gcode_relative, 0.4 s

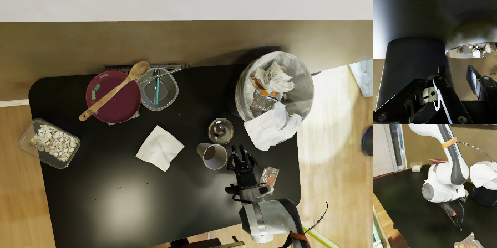R 594 -254 105, 87 1 -48, 2 100 5, 34. Camera 760 121 840, -6 -20 -98, -5 -98 21

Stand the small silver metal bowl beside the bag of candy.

G91 G1 X44.1 Y-4.6 Z-31.0 A0.2 B0.3 C-0.6 S34.0
